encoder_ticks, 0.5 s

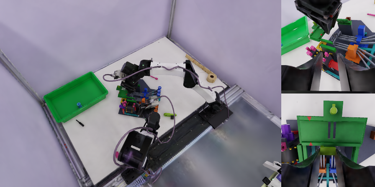R joints 44 137 133 -56 3 1, 403 79 116, 37 33 -87, 67 -74 1, 29. L joints -61 77 13 62 -46 18, 265 102 149, 97 -26 -3, -25 -91 -32, 33. Camera -167 411 1055, 45 -33 -83, -60 -80 0
2549,3605,3563,1415,2077,2056,29,1357,2924,2197,2752,1529,2250,33

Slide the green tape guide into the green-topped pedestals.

2556,3591,3541,1429,2075,2053,0,1357,2924,2197,2752,1529,2250,32
